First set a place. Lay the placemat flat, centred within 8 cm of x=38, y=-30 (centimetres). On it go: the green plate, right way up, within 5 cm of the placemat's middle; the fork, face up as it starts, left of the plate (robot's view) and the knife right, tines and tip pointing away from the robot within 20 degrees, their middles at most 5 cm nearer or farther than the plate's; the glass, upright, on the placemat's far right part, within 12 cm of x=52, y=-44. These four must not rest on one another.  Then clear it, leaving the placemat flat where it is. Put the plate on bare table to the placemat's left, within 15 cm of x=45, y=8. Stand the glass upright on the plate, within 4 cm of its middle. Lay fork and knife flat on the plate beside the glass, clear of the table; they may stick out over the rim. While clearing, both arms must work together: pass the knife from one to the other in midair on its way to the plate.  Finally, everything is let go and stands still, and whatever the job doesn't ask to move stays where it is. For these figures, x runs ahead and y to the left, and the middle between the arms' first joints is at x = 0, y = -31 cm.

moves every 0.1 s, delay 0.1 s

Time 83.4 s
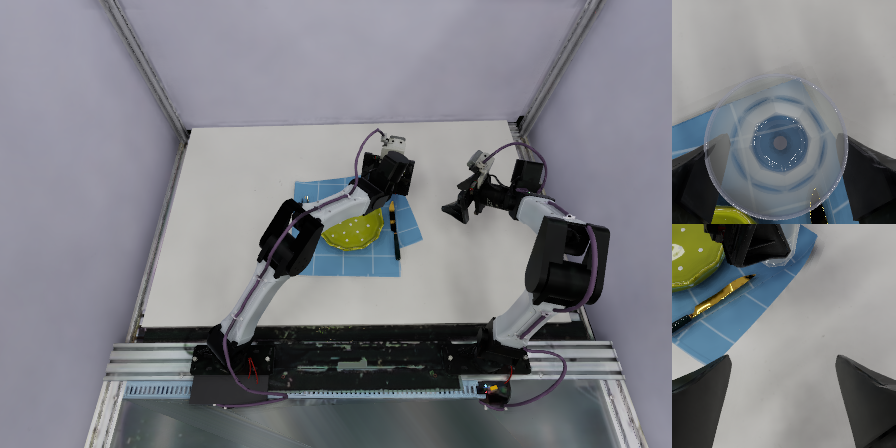C560 R571714396425539554559502581088 L531726423521551584597500475088

L500502499
L499502498
L499502498
L499502498
hold
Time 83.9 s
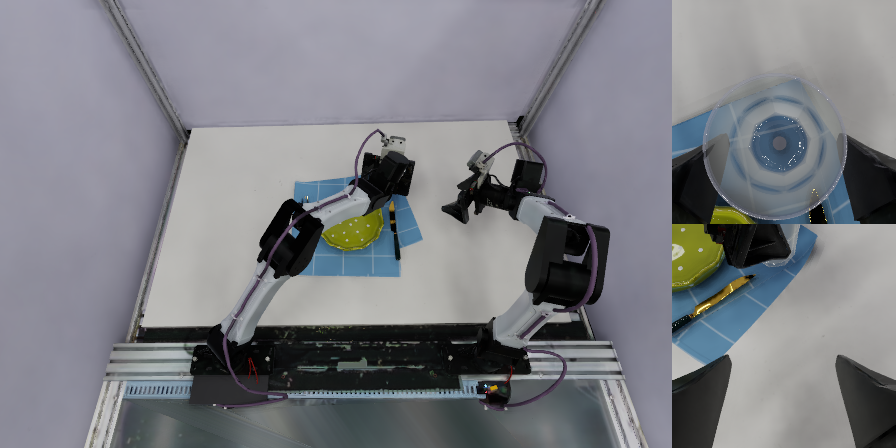C560 R571714396425539554559502581088 L531727423521551583597500475088

L498493494
L496486489
L495478483
L495463481
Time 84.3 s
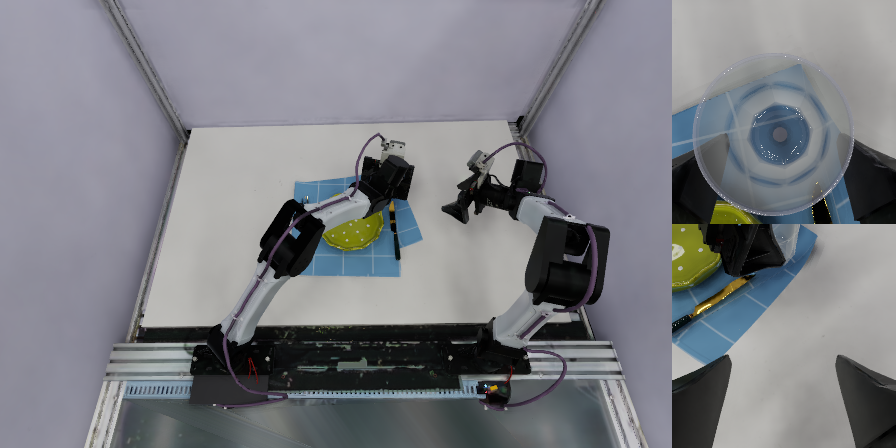C560 R571714396425539554559502581088 L529732419520555581597503475088

L495445481504499496500
L494438480504499496500
L491440477503499497500
L489446473
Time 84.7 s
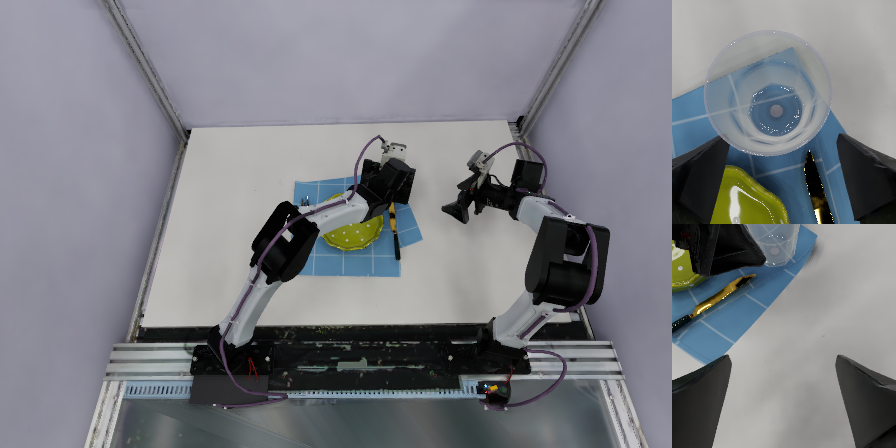C560 R571714396425539554559502581088 L529720413522552582596501474088

L487458465500501504460
L486466459500503508460
L487477455499507515468
L487486453499510520495
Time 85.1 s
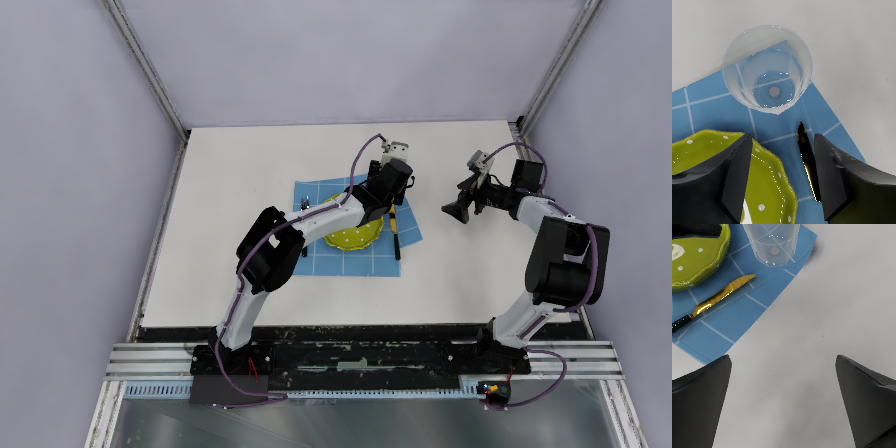C560 R571714396425539554559502581088 L528712402523553582596504471048

L487492455499512525500
L484497454499513527500
L483498455499513529500
L482497455499513529500
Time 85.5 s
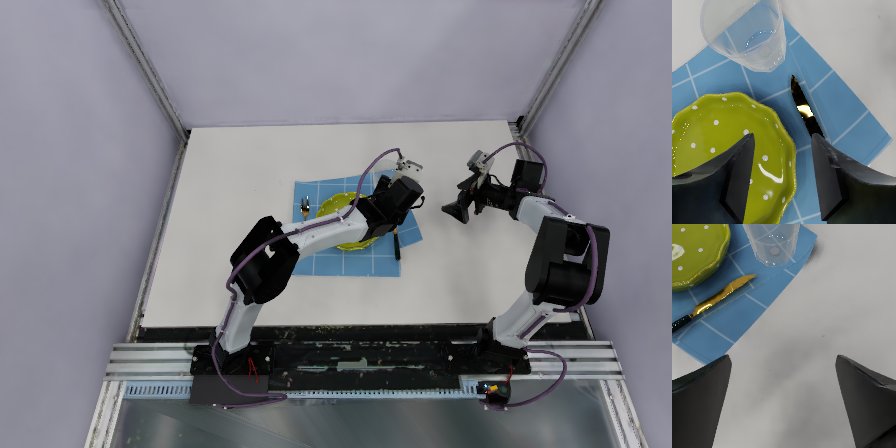C560 R571714396425539554559502581088 L528714387521560577588523458046

L482495456499513529500
L480495456499514529500
L479495456499514529500
L478495459499513528500
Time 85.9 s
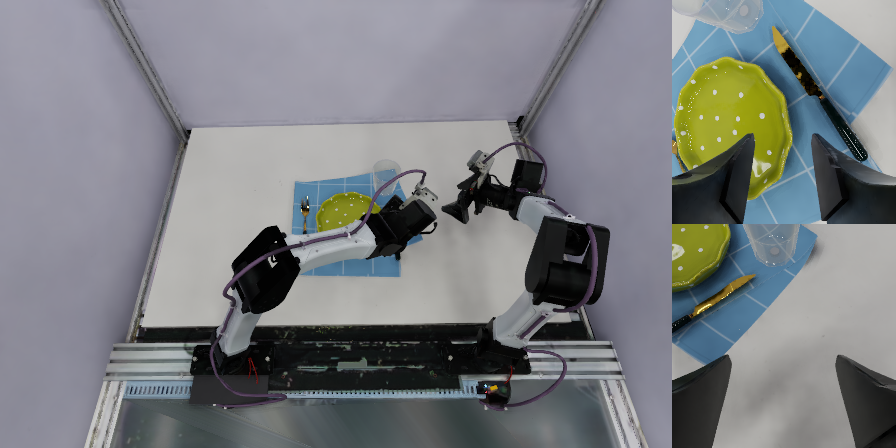C560 R571714396425539554559502581088 L528717373517566573573542445046

L480492470500509522500
L479496478500508520500
L479498486501506517500
L480501488501506516500
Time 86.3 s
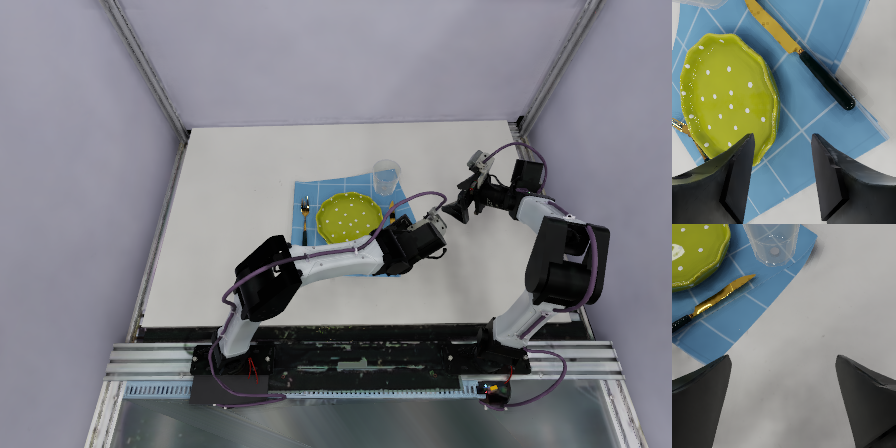C560 R571714396425539554559502581088 L526719363513570570558552437046

L482499492501504513500
L484499498501503510500
L487499501501502507500
L487501504501501506500
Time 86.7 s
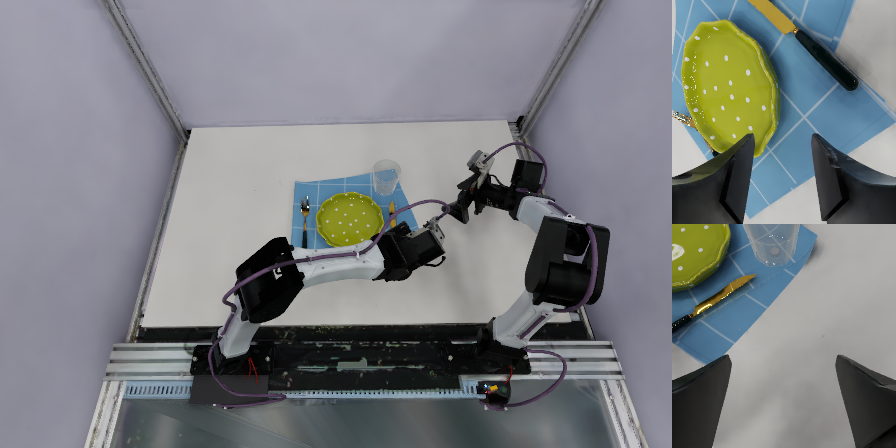C560 R571714396425539554559502581088 L524721362510571570552556435046

L489500506501500505500
L492500507502500503500
L494501508502500502500
L493501507502500502500
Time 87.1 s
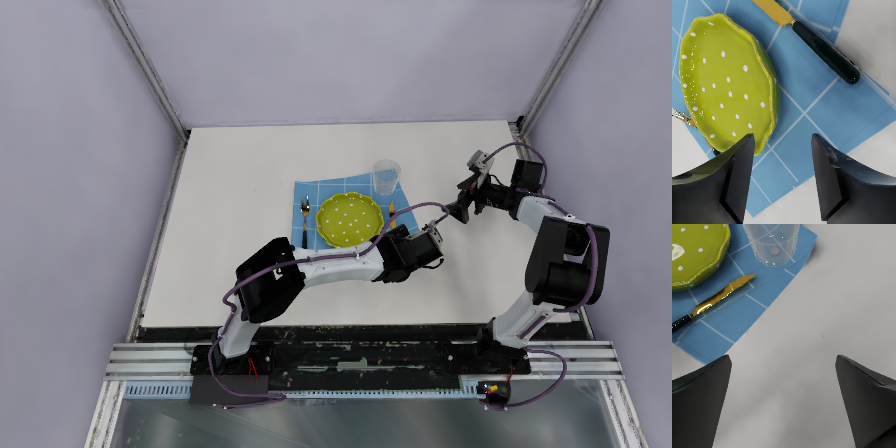C560 R571714396425539554559502581088 L523723362510571570550557435046

L493499507501500503500
L493497507
L493497507501499503500
L493497507
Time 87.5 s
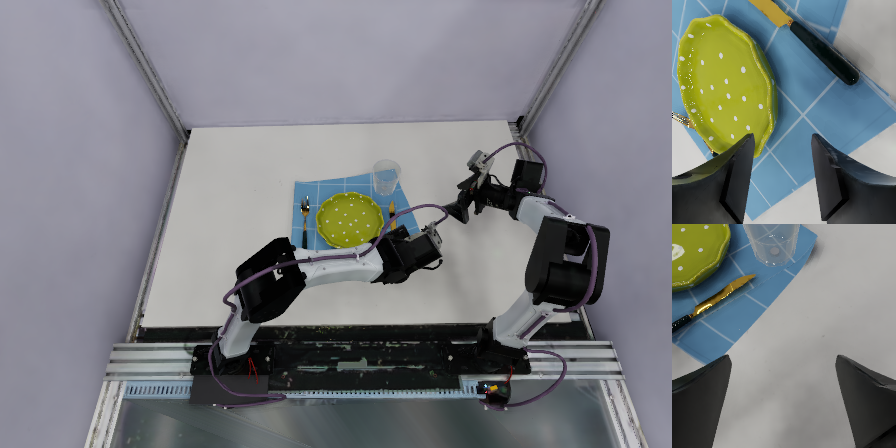C560 R571714396425539554559502581088 L523723362510571570549557435046

L493497507
L493497506
L494497505
L496497503
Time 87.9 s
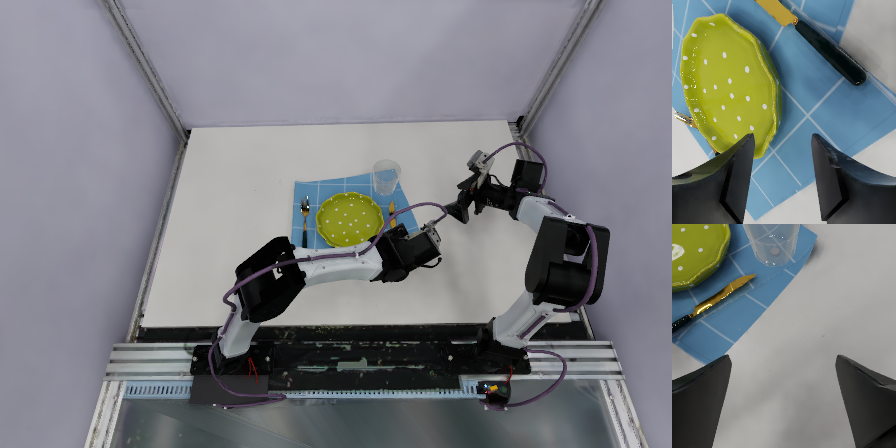C560 R571714396425539554559502581088 L522723363509571570549558435046

L498498500
L499498499
L501498499
L501498500
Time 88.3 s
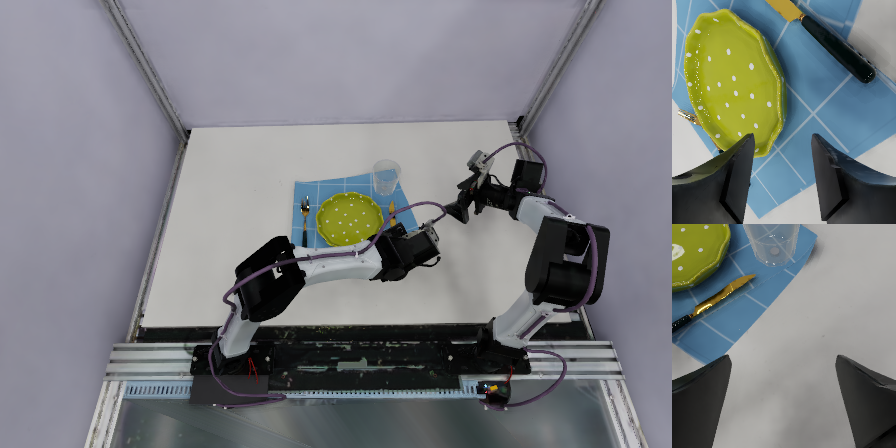C560 R571714396425539554559502581088 L520723363507571570548559435046

L502498500
L503498500
L503498500
L503498500
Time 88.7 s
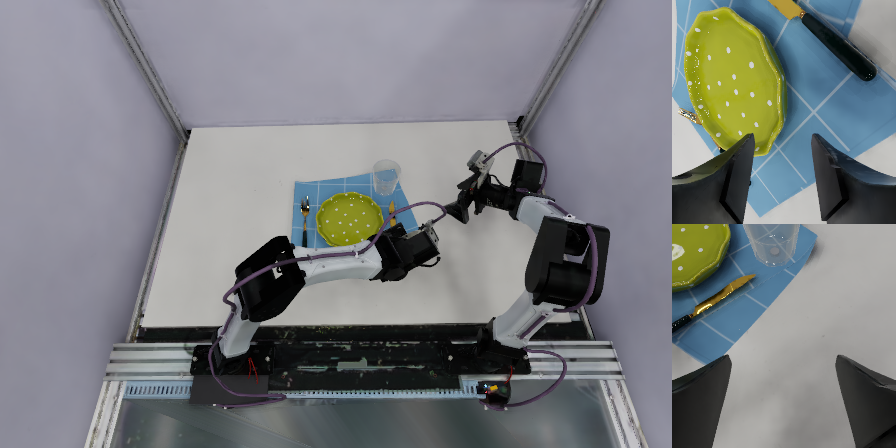C560 R571714396425539554559502581088 L521723363507571570548559435046

L502499500
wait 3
L497504506
L492507512
L490515516
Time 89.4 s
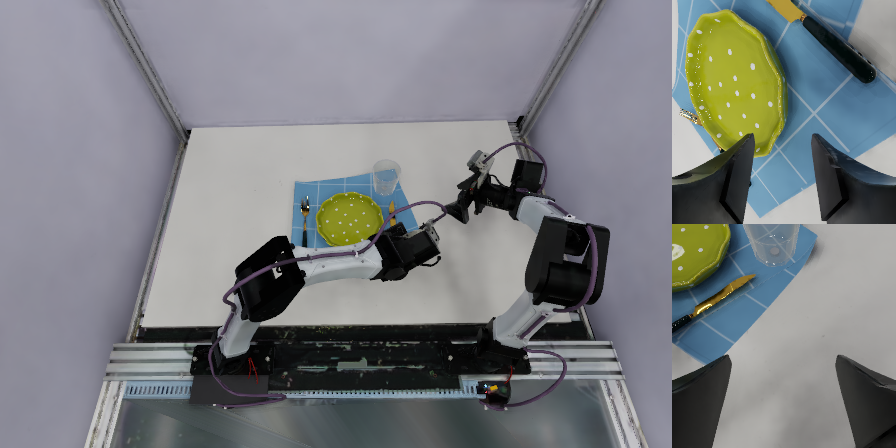C560 R571714396425539554559502581088 L521723364507571571548559436046

L489523518
L490528515
L494530511
L497531509498502499500
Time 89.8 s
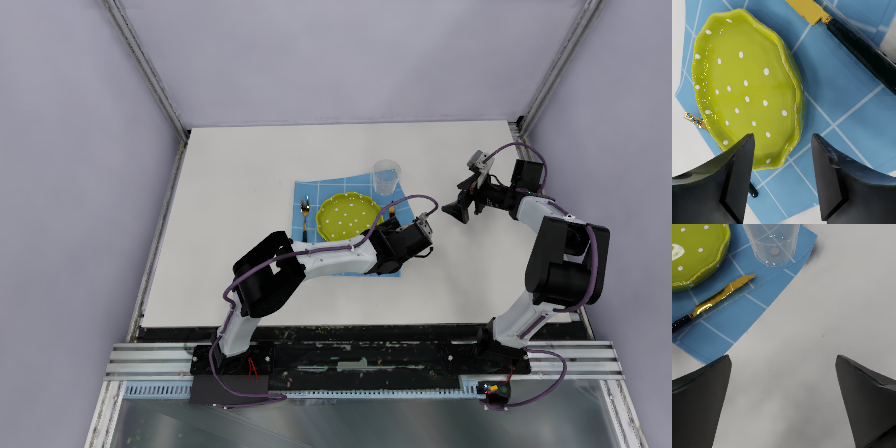C560 R571714396425539554559502581088 L518725370506569572550560438046

L496533507498502500500
L496532507497502500480
L496531507497502500480
L497525504497502499485
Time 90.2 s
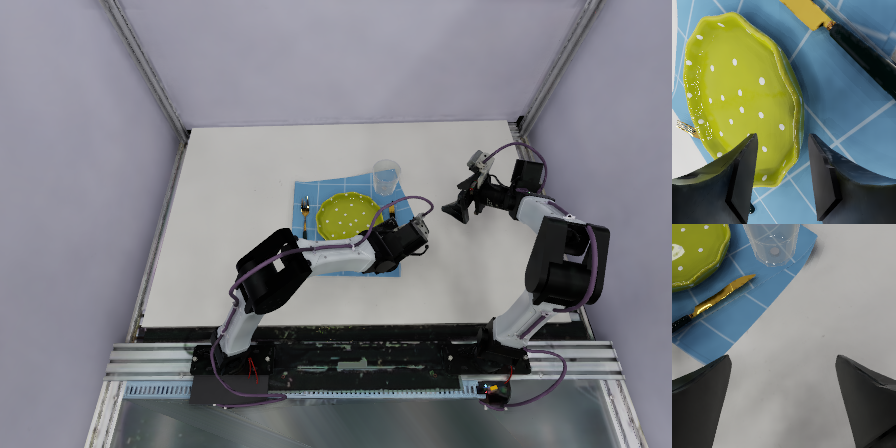C560 R571714396425539554559502581088 L517731373507569572549561438027

L496521501497502500500
L494520499497501500500
L494518498497501501500
L494518498
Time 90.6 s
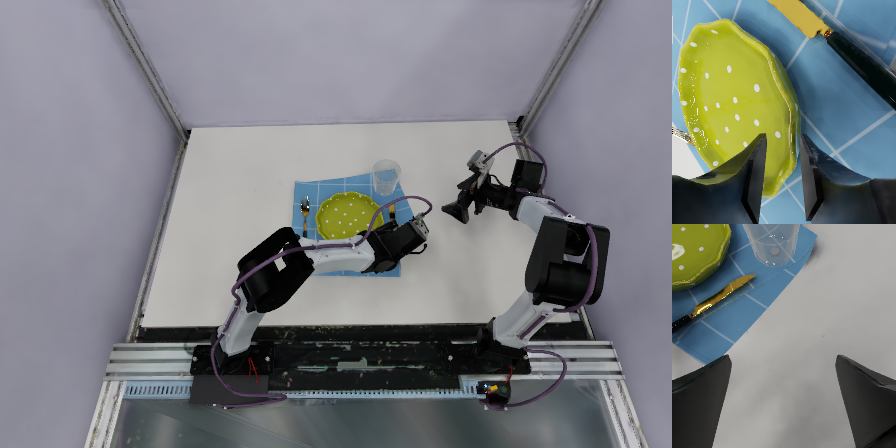C560 R571714396425539554559502581088 L518732374508569572550560437027

L494517498497501501500
L495515498
L498510498
L502503498
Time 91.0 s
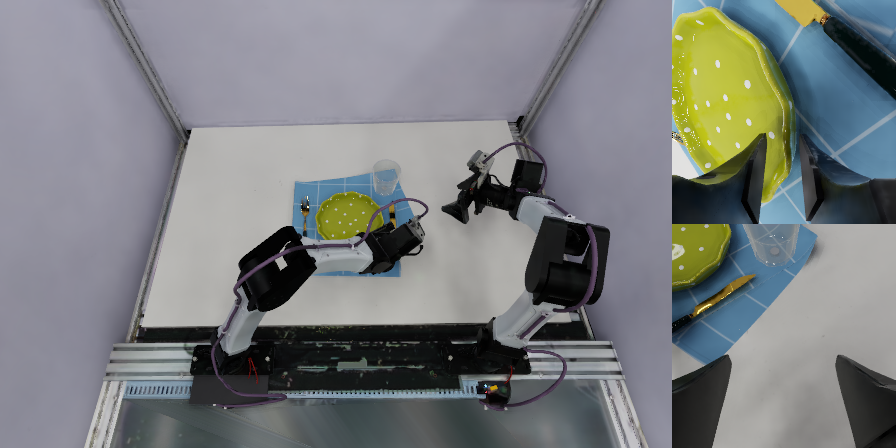C560 R571714396425539554559502581088 L515736374507571570548559436026

L503499499
L501499499500500500473
L500499499500500500473
L500499499500500500484
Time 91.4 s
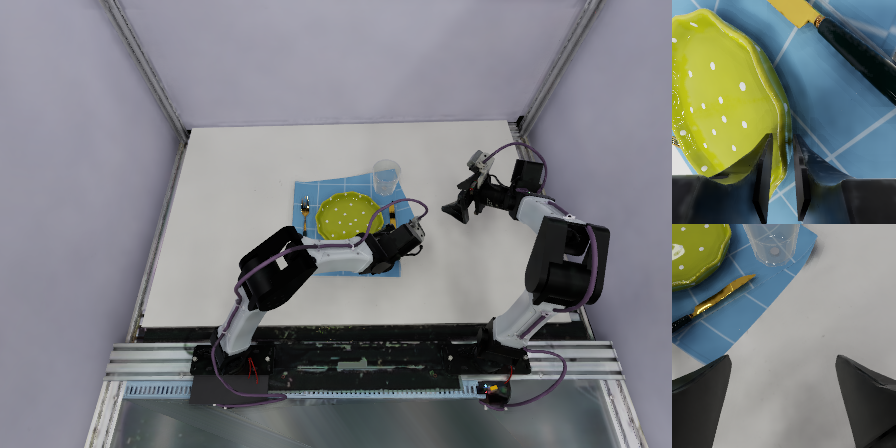C560 R571714396425539554559502581088 L516736374509571570548559435010

L499498499501499500490
L499498500501499500490
L499498500501499500490
L500492500501499499490
L502485501502499497490
L502477501503499496490
L503469502503499495490
L502459501502499497490
L501450500502499498490
L501445501502499499490
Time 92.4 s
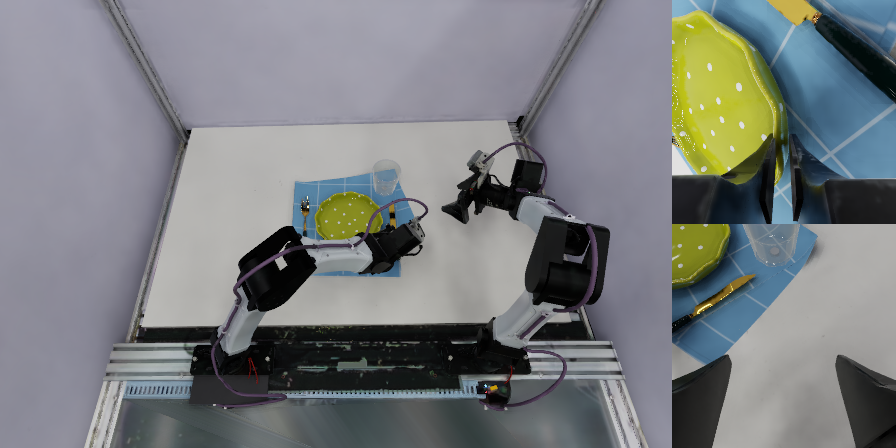C560 R571714396425539554559502581088 L515735373508572569547558434010

L503443503502499499491
L504448506504499498491
L505451508507499497491
L505455509508499496491
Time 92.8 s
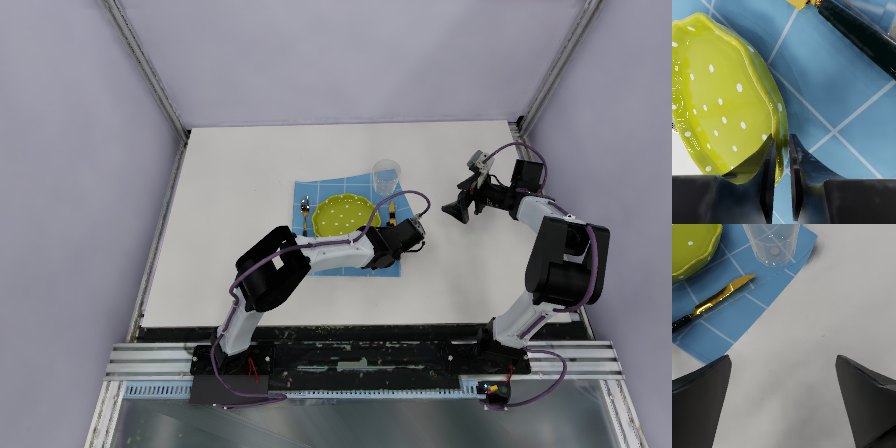C560 R571714396425539554559502581088 L515732371505576565546556431010

L506457509508499495491
L507456510509500495491
L508456511509500494491
L508458511509500494491
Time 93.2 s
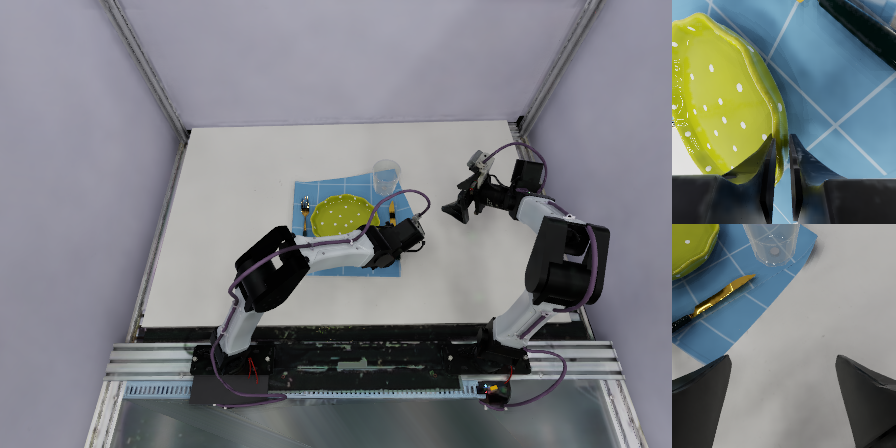C560 R571714396425539554559502581088 L514730371505576565546556431010

L506466510508499496491
L502480507506499499491
L497496504503499503491
L494508501501500504491
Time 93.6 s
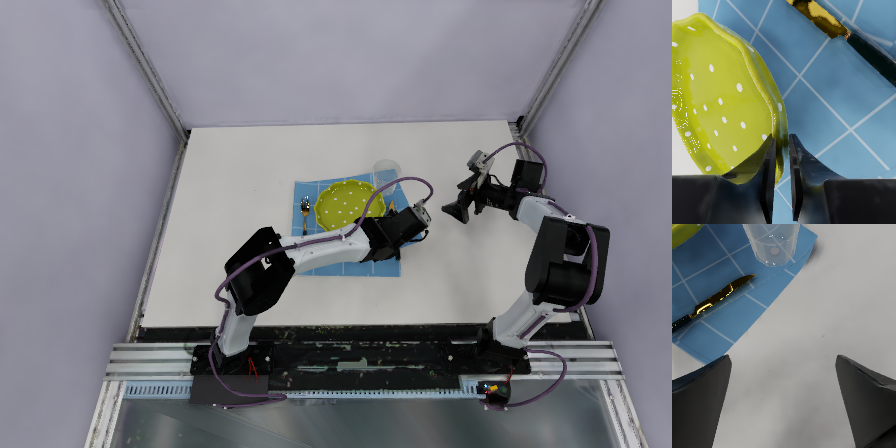C560 R571714396425539554559502581088 L517719374510570570551557436010

L495510499499500504491
L497510499
L498510498
L498510499
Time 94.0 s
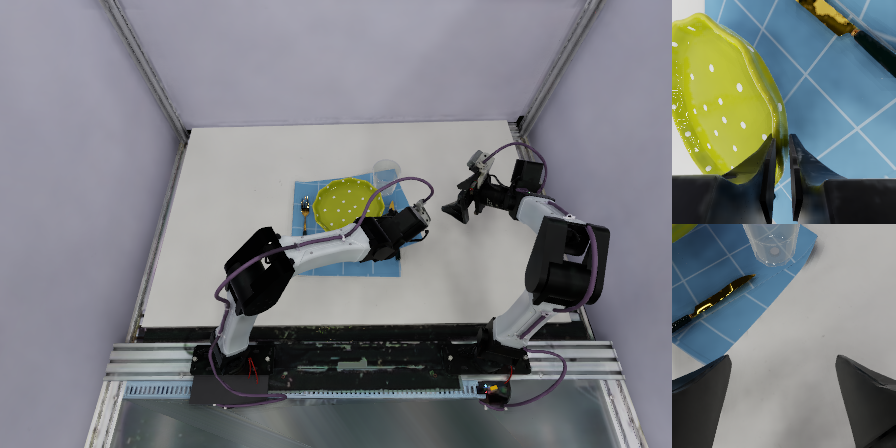C560 R571714396425539554559502581088 L516719374509570571550558436010

L498510498
L498510499
L498509498
L498509499
L499506499
L499503499
hold
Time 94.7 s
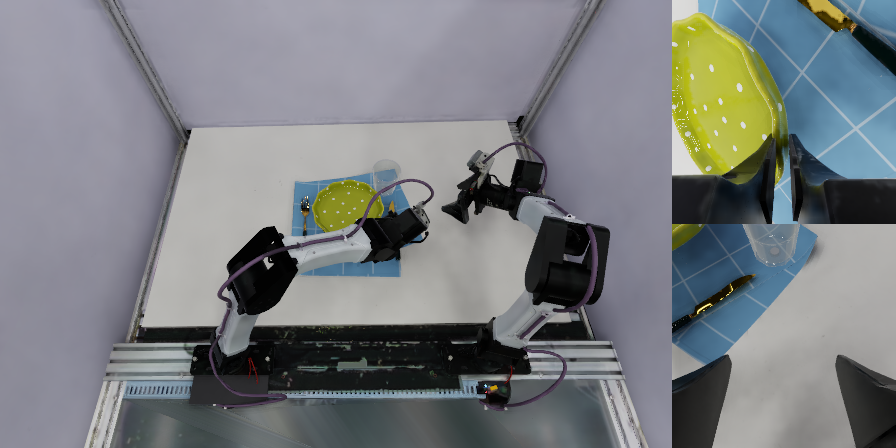C560 R571714396425539554559502581088 L516721374507571570549559435010

hold
hold
R492498504 L490498499500499499491
R483496509 L480497499501497500491
R472493516 L467494498501495500491
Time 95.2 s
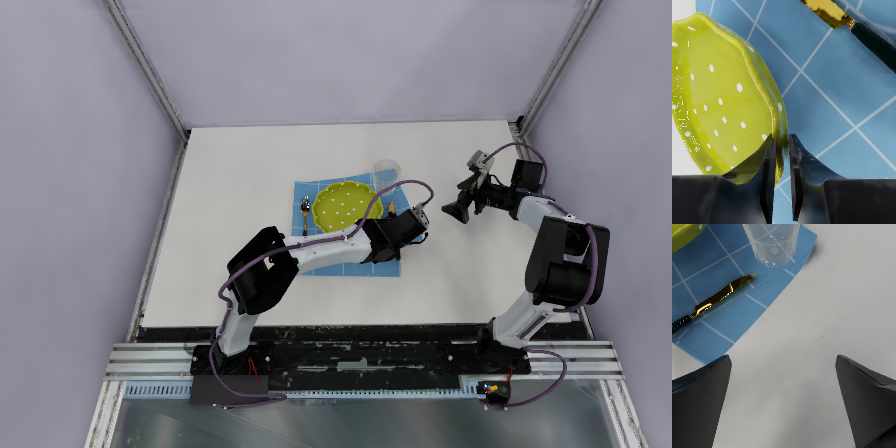C560 R570713396425538554559502581088 L514724372505572569547559434010

R464491521 L461482501503493497491
R461489526 L457470506506491494491
R464488531501504500500 L456466509507490492491
R465488534501505500500 L456471509507490493491
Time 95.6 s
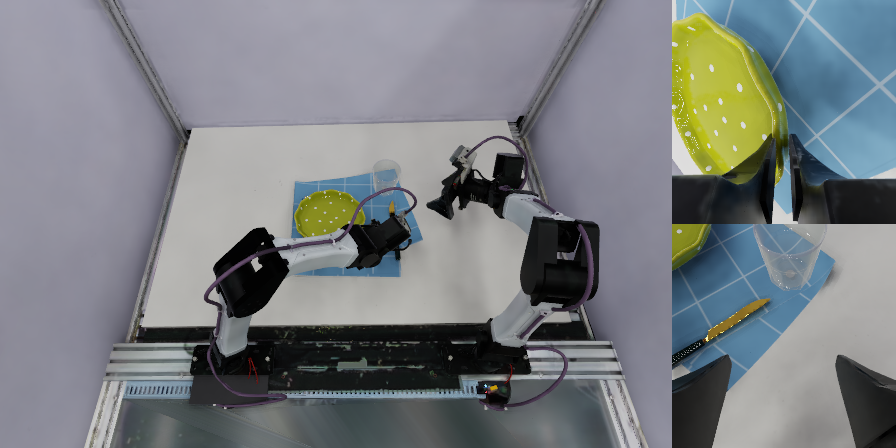C560 R557711400423538551556502583088 L500724370499574568548560436010

R465488534500505500500 L456478507506490494491
R467495533501505499500 L456483505506490495491
R469501532501505499500 L455485505506491496491
R476511528501505499500 L455485505506491495491
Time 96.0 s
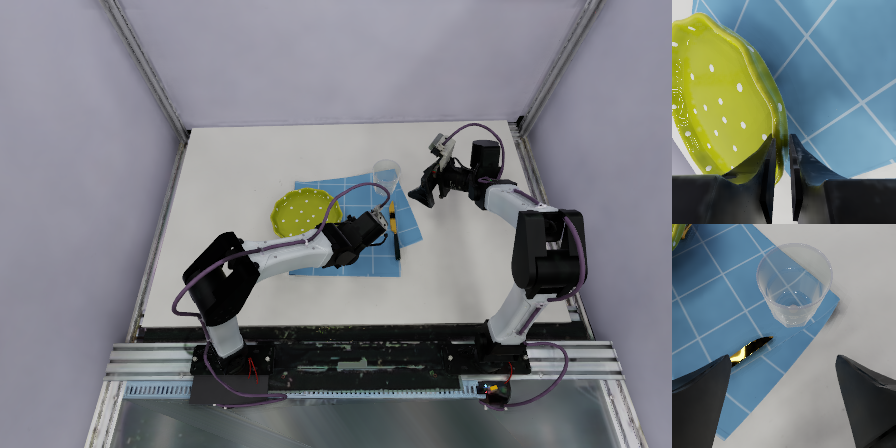C560 R545710407423539551556502583088 L485722370494573568553561441010

R481516527501505499500 L456484506506491495491
R490510522502505499500 L456485507506492496491
R495501518503505500500 L457486507506493497491
R498493515504504500500 L457490506506495497491
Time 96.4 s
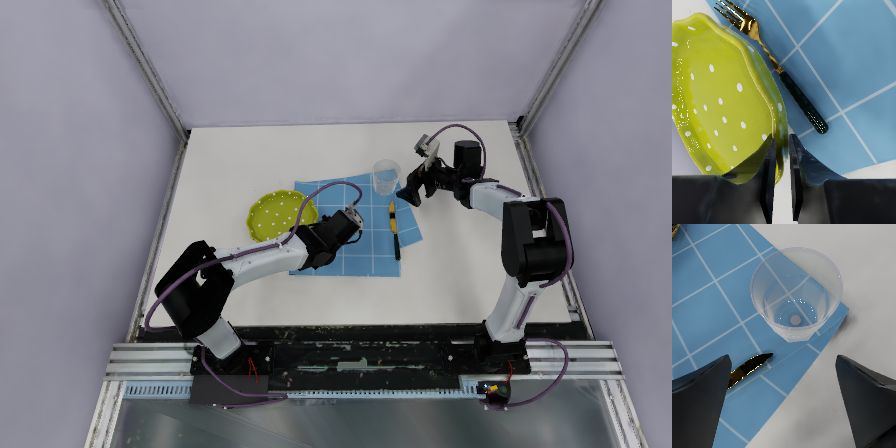C560 R541716410424541551557505582088 L470721369488572569558561446010

R498491513505503500500 L457492505505496497491
R498492512504502500500 L458494505505498497491
R498493511504502500500 L460496506505500496491
R498494509503502500500 L471503507504502495491
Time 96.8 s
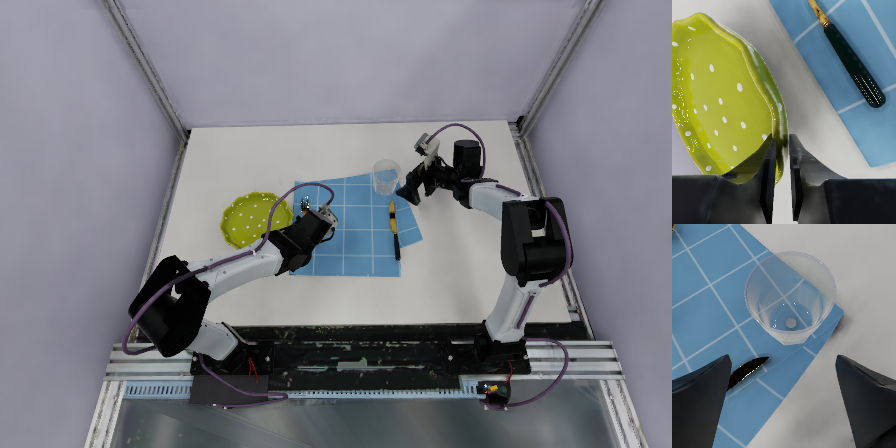C560 R541714412425540553559503581088 L453721368481570569560564452010

R498498506 L481510507503504494491
R499501502 L497515509503505493491
R500502501 L507517511504505492491
L512515512505504492491
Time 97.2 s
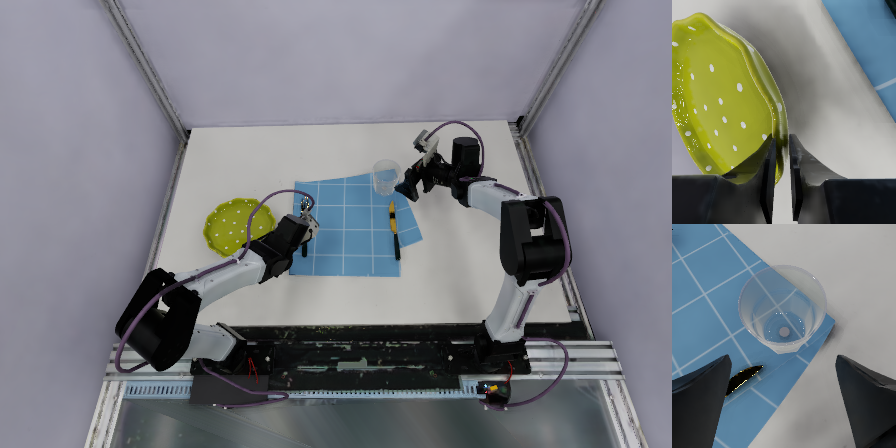C560 R541714414426539555560502580088 L445727367481571568559564451010

L514513514505504492491
L513510513505503493491
L512509512504502493491
L511507512504502493491
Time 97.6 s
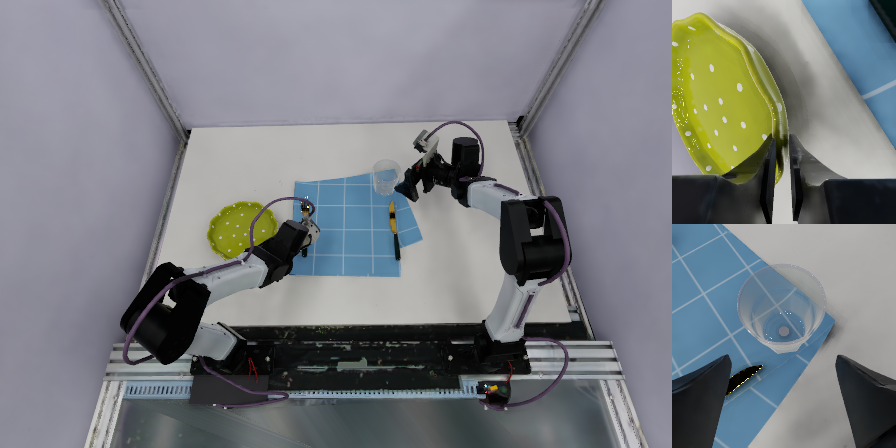C560 R541714414426539555560502580088 L446732367482570569559564450010

L511505511504502493491
L509505510504502493491
L509505509503502494491
L509507510503502494491
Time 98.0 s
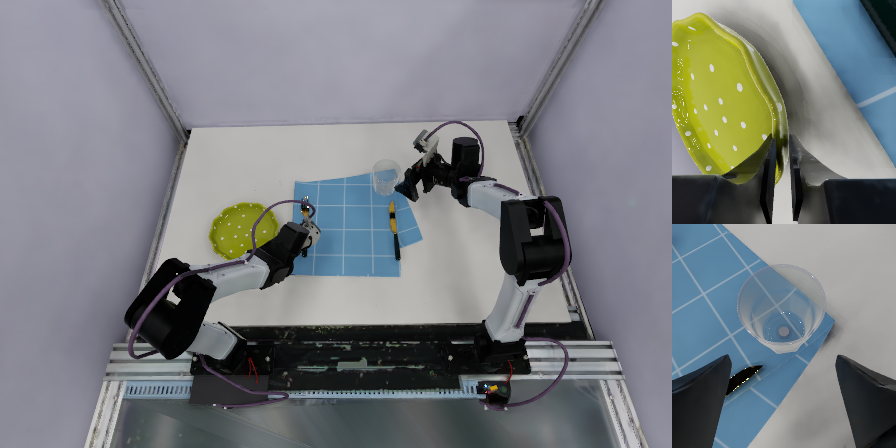C560 R541714414426539555560502580088 L446734368483569570559564451010

L509508509503502494491
L509506509503502494491
L509502509503502494491
L510499510503502493491
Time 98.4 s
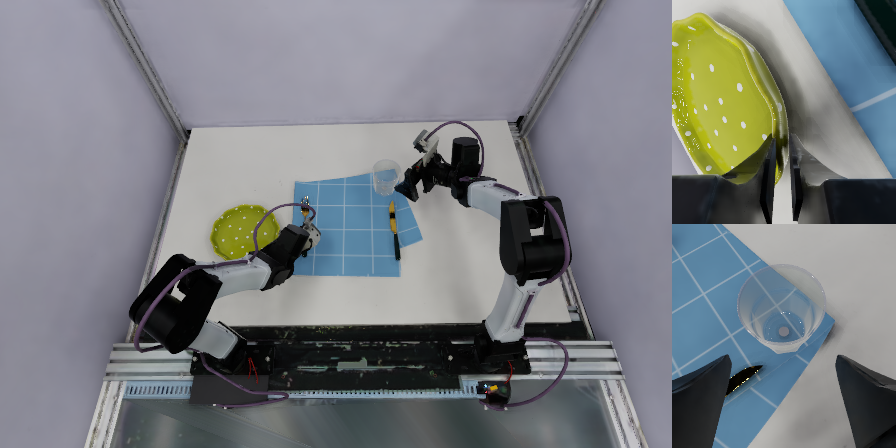C560 R541714414426539555560502580088 L446736368483570570559564451010

L510498510503502493491
L509498509503501494491
L509498509503501494491
L508498508502501495491
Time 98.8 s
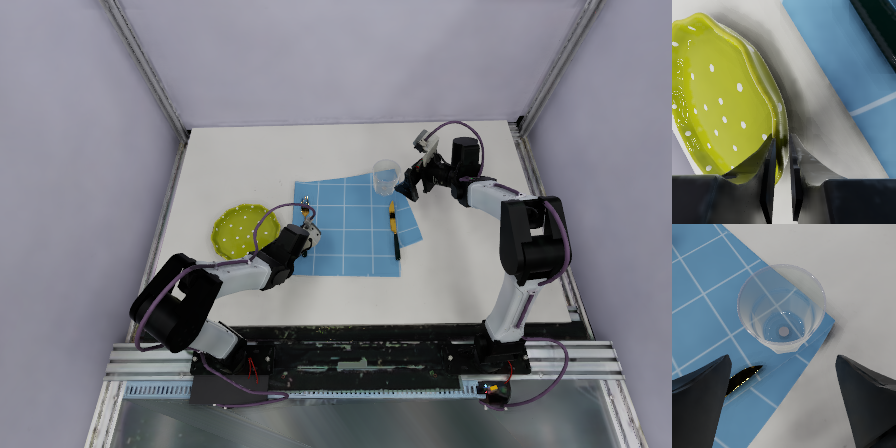C560 R541714414426539555560502580088 L447736369484569571560564451010

L507499506502501496491
L505498504501501497491
L503498503
L502498502
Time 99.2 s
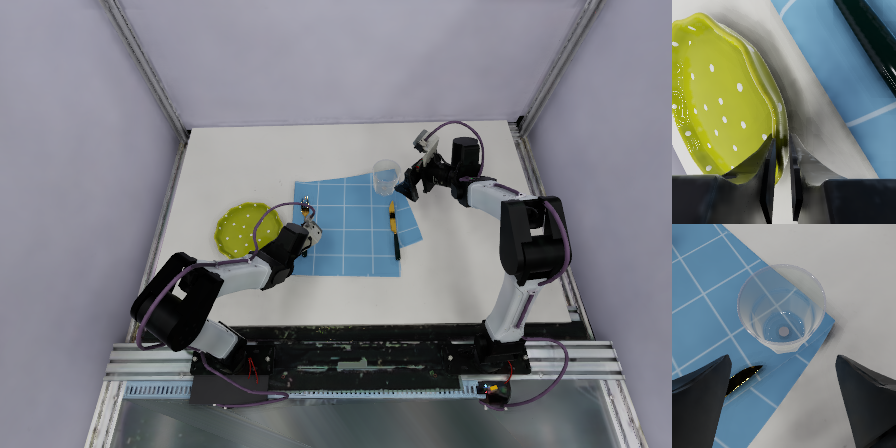C560 R541714414426539555560502580088 L448736370487569571562562451010

L501498502
L500498501
L500498501
L500498501
L500498501
L500498501
L500498501
L500498501
L500498501
L500498501
R495506503 L500498501501500500521
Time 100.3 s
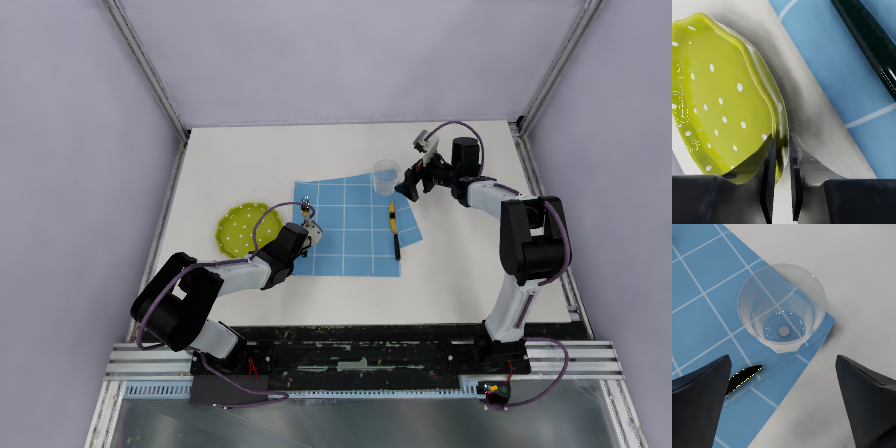C560 R541714414426539555560502580088 L448736370488569571562562451010

R490512506 L500498501501500500521
R485518510 L501498501501500500518
R480522512 L502502498
R480518514 L506501493499500497500
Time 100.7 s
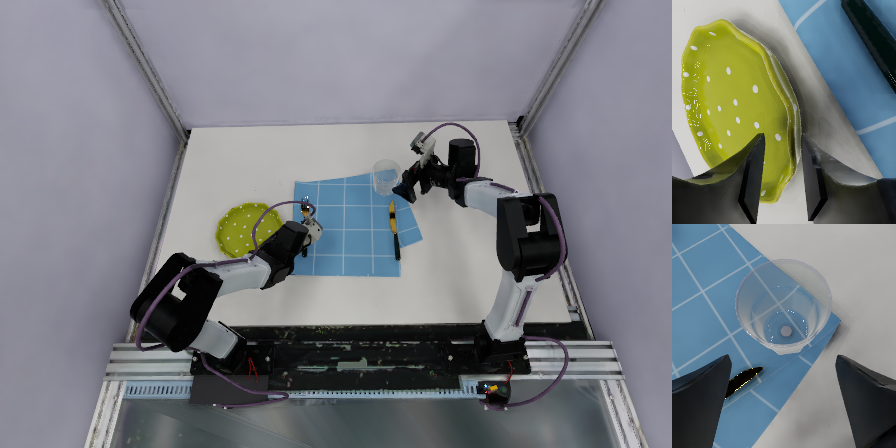C560 R537719414425541552558504581088 L448734372487566574561564454029

R483513517504502500500 L510495491500500496500
R487508518505503500500 L512486490501500496500
R489507518505503500500 L512479489500500497500
R489507517504503500500 L508475489497500499500
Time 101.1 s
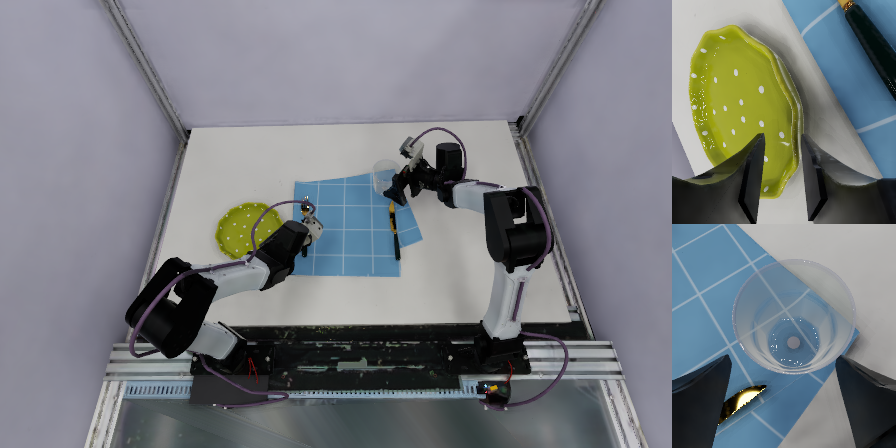C560 R533725417424540551558504582088 L451728372489562577563564457029

R489508516503503500500 L502476486493499501500
R488509515503503500500 L496478482490499502500
R488509515503503500500 L493479478488499503500
R492506512503503500500 L486489468489495497500
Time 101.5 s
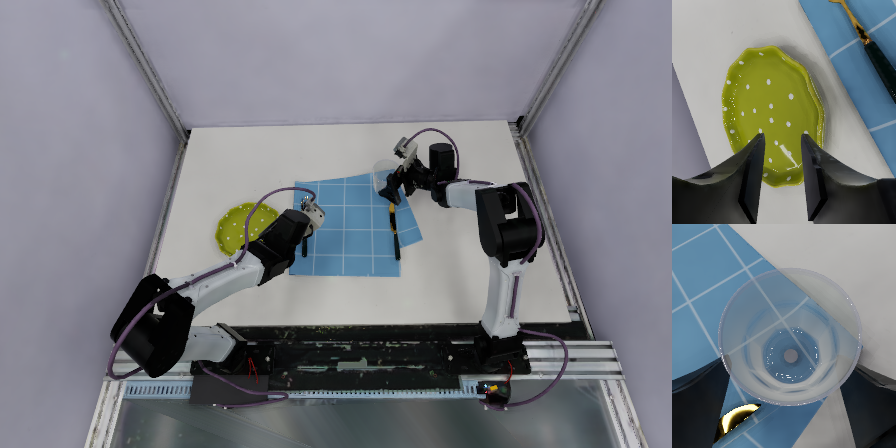C560 R529728420424540551558504582088 L452715373489561579565564460029

R495502510503503500500 L481498459489492491500
R499498507504503500500 L476509453491489485500
R499496507504503500500 L476518450491488481500
R499497507503503500460 L475528449490487480500
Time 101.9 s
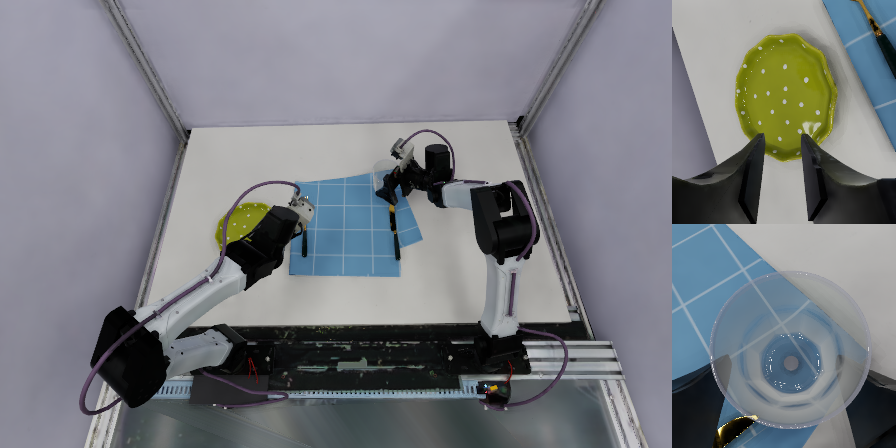C560 R528729421424540552558504582088 L447705366491558581577556468029

R499498506503503499460 L476535449488487480500
R499498505502502499460 L479534450488488479500
R499499503502501500460 L480533451489488478500
R499499502502500500460 L482533451489488478500
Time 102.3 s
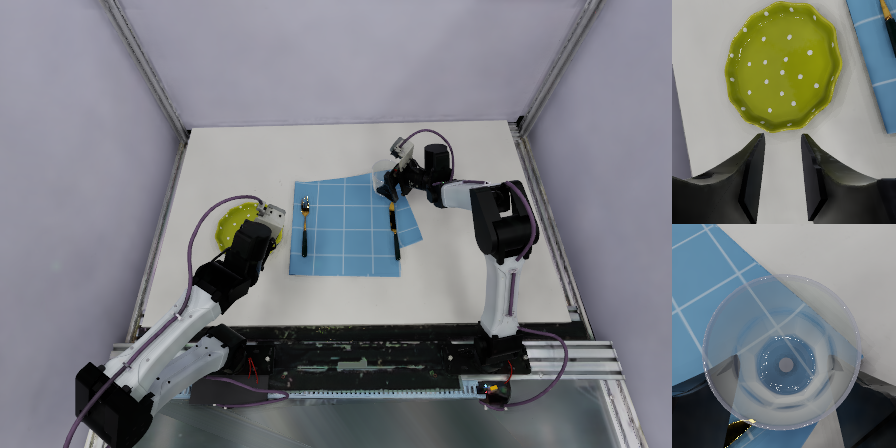C560 R528729421426540554559502580074 L439705355493558581591538481029

R500499502501500500460 L483533452488489477500
L485535452487489477500
L486535452487490477500
R500492501502500500490 L492537455486493479500
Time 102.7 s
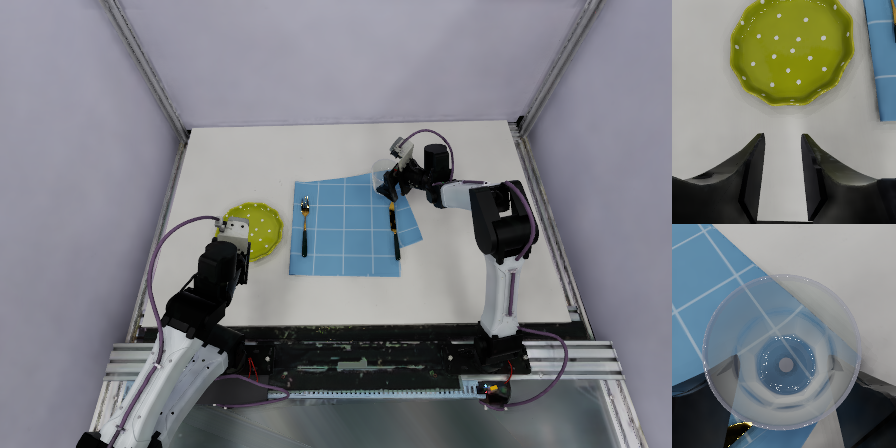C560 R528729422426540554560502580074 L430704345492554584599517498029

R500485501503500501490 L497536459486496480500
R499476502505500501490 L506536470485501485500
R500469502506500501490 L514535479485506489500
R499468502506500501490 L520533486486510492500
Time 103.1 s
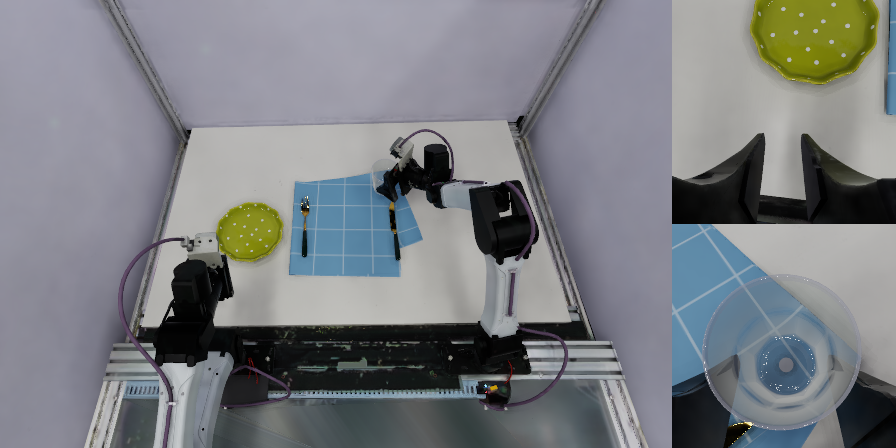C560 R528729422426540554560502580074 L424705338489555583599504511029

R500463502505500501490 L518530489487509494500
R500458501504500501490 L515528490488507495500
R499455501503499501490 L513526491489506495500
R499456500 L511523492490505496500
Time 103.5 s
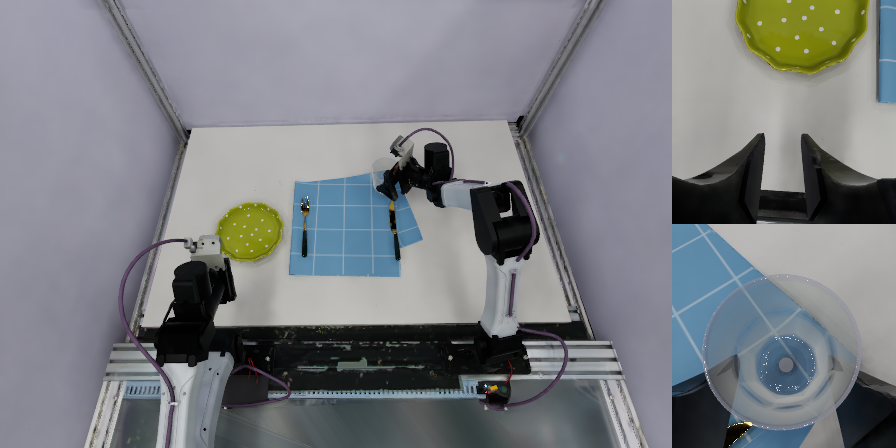C560 R528726423426539555560501580074 L427709336495559580600502505029

R500462498 L507515495493503497500
R500468495500499500490 L504507498496502498500
R500470494 L502502500
R500468495499499500490 L500500500
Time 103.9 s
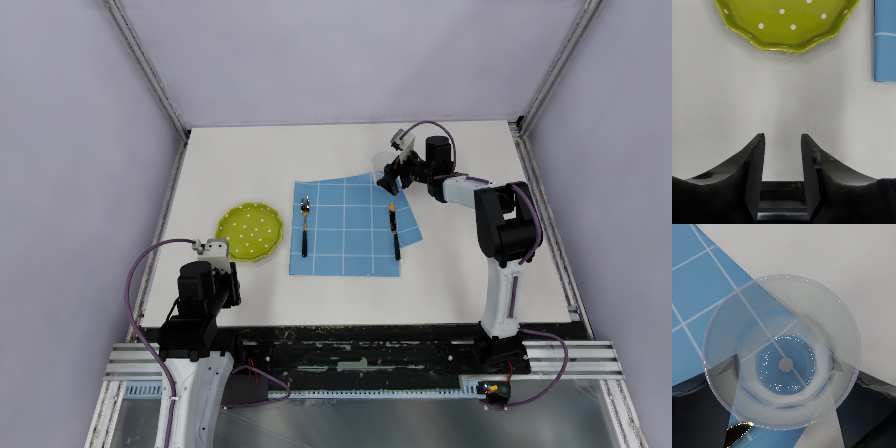C560 R528722423426540555560501580074 L429713335500565576600499501029

R500466496
R500467496 L498499501
R500470496
R500474496
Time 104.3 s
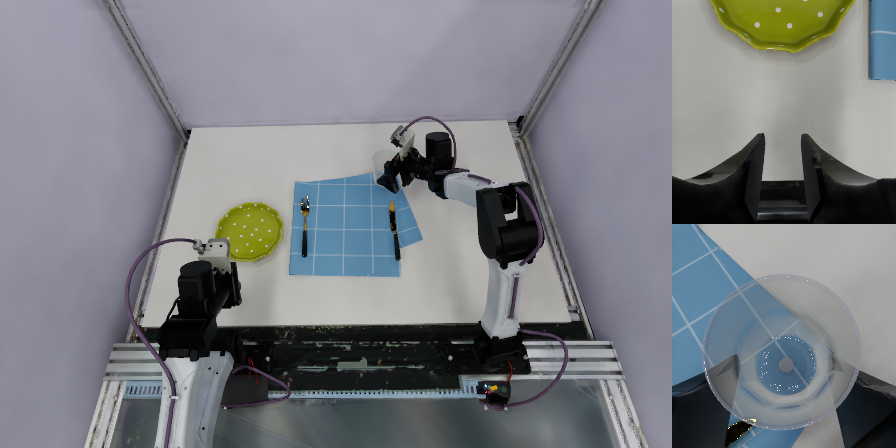C560 R528720423426541554560502580074 L429713335500565576600499501029

R500475496
R500474497
R500475498503499501490
R500480499503499501490
